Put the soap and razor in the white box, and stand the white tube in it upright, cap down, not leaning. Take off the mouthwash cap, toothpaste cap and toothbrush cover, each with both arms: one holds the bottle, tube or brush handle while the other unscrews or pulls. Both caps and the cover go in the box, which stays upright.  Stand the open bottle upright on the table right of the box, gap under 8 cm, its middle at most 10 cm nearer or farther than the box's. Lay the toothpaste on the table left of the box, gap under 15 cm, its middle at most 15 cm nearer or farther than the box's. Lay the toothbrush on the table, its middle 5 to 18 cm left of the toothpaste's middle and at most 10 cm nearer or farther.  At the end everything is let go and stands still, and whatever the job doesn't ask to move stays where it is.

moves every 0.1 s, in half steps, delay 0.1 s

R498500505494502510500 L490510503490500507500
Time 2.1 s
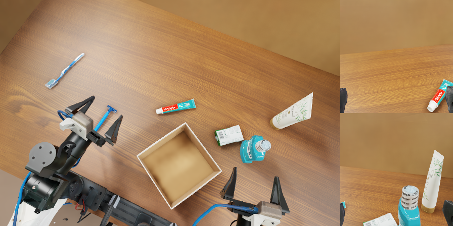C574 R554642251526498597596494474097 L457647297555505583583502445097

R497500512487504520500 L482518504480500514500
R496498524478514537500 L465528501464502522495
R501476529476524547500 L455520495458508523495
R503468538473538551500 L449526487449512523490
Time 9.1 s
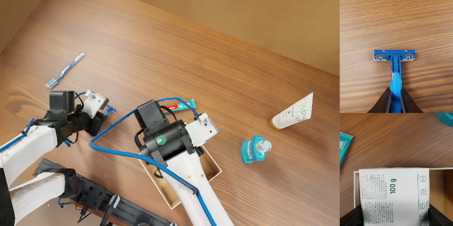C574 R513656272536591523556499417052 L442693302537584539583490445009

R466548458529506510500 L502504495
R481546474525506510500 L502504495
R502552499518510505500 L502504495
R517562516510510502500 L500504496
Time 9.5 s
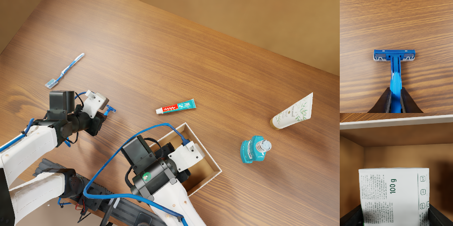C574 R507669263532590531556508418052 L442693302537584539583490445009

R516566523509508500500 L500504496
R515574522504506498500 L502504495
R511566514 L502504495
R509554514504500498500 L502504495
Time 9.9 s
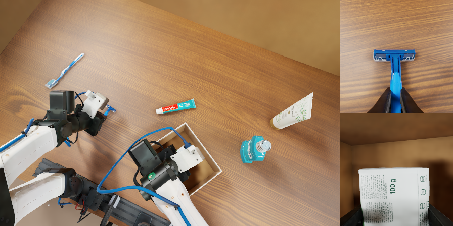C574 R508682264531589532554512416052 L442693302537584539583490445009

R503534512 L500504496
R501522511 L502504495
R500508513 L502504495
R498500514 L500504496
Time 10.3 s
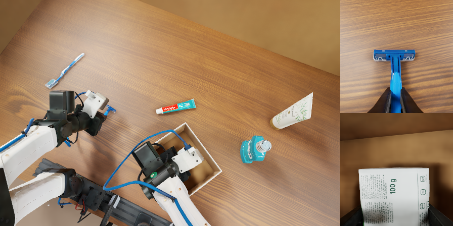C574 R509689264531589532554511417052 L442693302537584539583490445009

R498496514 L502504495
R498494514 L502504495
R498494514 L502504495
R498494514 L502504495
R500496513 L502504495
R499494512 L500504496
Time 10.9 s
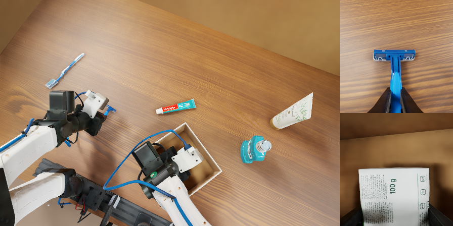C574 R509690264531589533554512417052 L442693302537584539583490445009

R501494511 L502504495
R500494509 L500504496
R497494508 L502504495
R496494506 L502504495
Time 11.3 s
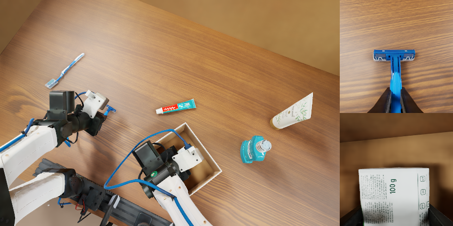C574 R509690265532589533554512417052 L442693302537584539583490445009

R495494507 L500504496
R495496507 L500504496
R495496504 L502504495
L502504495
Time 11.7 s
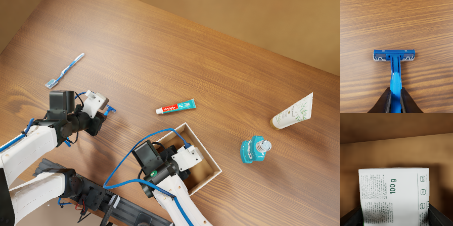C574 R509689265532589534554513417052 L442693302537584539583490445009

L500504496
L502504495
R498498501501500502514 L501474506502500499500
R500498500501500502513 L502446517506500499500
R486468503504498505508 L521408507509516500500
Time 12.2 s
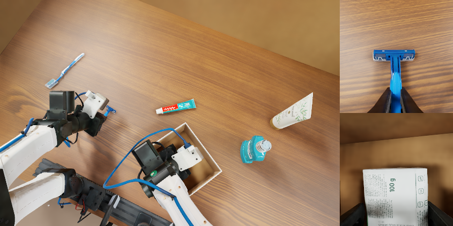C574 R509689266532588534554513417061 L442692300537586536583488445009

R472436507508496507500 L541372507516532501500
R470390497508498507500 L565350491523556502500
R470360484510498506500 L579348471525576501500
R503348474508502512500 L587360446520588499500
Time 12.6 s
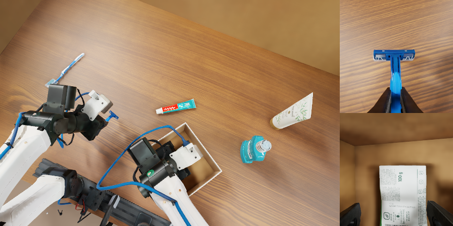C574 R507679266532588534555512417065 L448678291540589521572484432009

R536354465506508517500 L591368440518592496500
R569372451502508519500 L604386439511592490500
R583386442502506519500 L612402437503590488500
R580406437500500518500 L623420429494588487500
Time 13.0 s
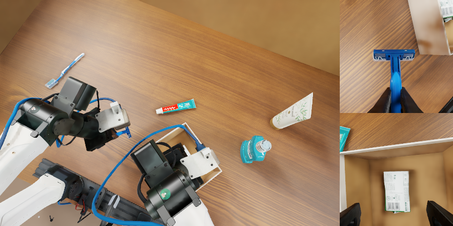C574 R515655260529589536550518415065 L462662277543590497531482407009

R572418438499496516500 L632428420491586486500
R557436443496494515500 L631442417491584486500
R543448450496494515500 L625454415489582487500
R524478462492492511500 L607472432488580490500
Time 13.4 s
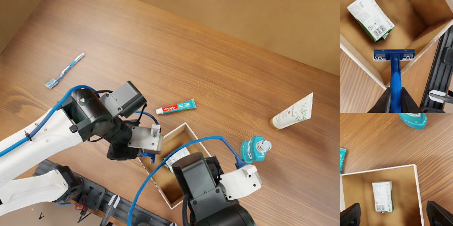C574 R530640250526590536546521414065 L482655262532589468484471406009

R514500469487492506500 L595486449490578489500
R501510479487492506500 L583508478491576486500
R495510485492494506500 L573522495491578482500
R491508486494494505500 L562542503488574479500
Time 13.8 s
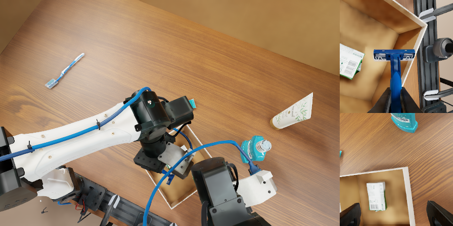C574 R533638248524591534546520414065 L494658254509586450452460422009

R492508488494496505500 L556558502487570477500
R494508487494496505500 L536572487490552478500
R492508488494496505500 L520582473492536479500
R495506489495498504500 L511578472496520482500
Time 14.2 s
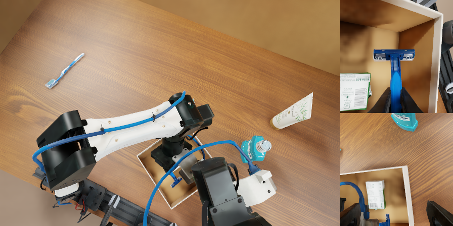C574 R533638247523592533547519414065 L500672253494582443430455444009

R497504493 L505576478495510489500
R499504494 L507564488496504491500
R500502496 L508552494497502493500
R500502496 L510534497498502492500
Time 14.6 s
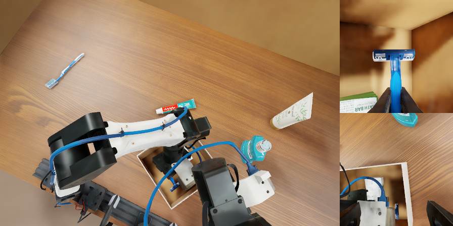C574 R532638246521592532548519414065 L499685250493582443426457448009

R501504497 L511524499497502490500
L513512500499502489500
L516506501499502489500
L517504503499502489500
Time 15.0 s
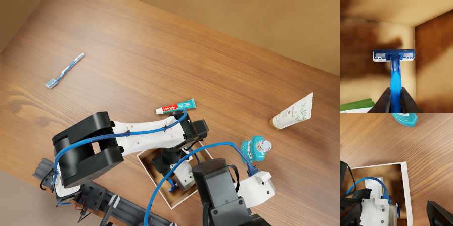C574 R532638246521592532548519414065 L498689249492581442427456448009

L515504504500502491500
L515504504500502491500
L515504504500502491500
L515502504500502491500
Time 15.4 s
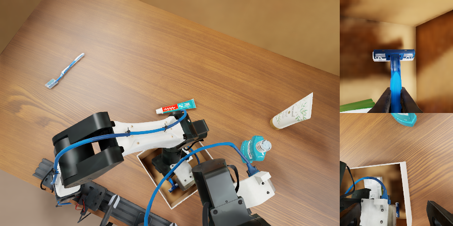C574 R532639246521592532548518414065 L498689249492581442426456448009

L512502503500502491500
L512502503501502493500
L511502504501502493500
L511502504501502493500
